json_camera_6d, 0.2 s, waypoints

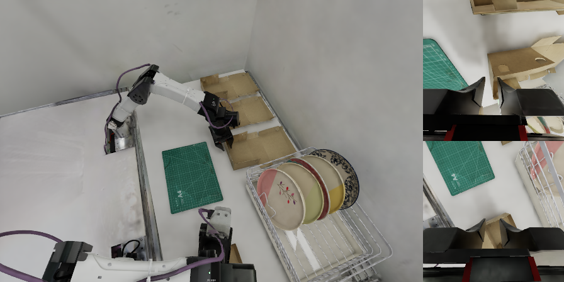R 11 301 601, 10 -18 98, 99 12 -8, 35. L 67 24 904, 25 47 85, 93 -35 -8, 32. Camera 825, 0 -54 -84
{"right": {"position": [0.011, 0.301, 0.601], "rotation": [0.102, -0.977, -0.186, 0.990, 0.119, -0.081], "gripper": 0.035}, "left": {"position": [0.067, 0.024, 0.904], "rotation": [-0.261, -0.810, 0.526, 0.932, -0.353, -0.081], "gripper": 0.032}}

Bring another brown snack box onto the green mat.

{"right": {"position": [0.011, 0.301, 0.601], "rotation": [0.094, -0.979, -0.182, 0.990, 0.111, -0.084], "gripper": 0.036}, "left": {"position": [0.067, 0.023, 0.903], "rotation": [-0.263, -0.809, 0.525, 0.931, -0.356, -0.082], "gripper": 0.018}}
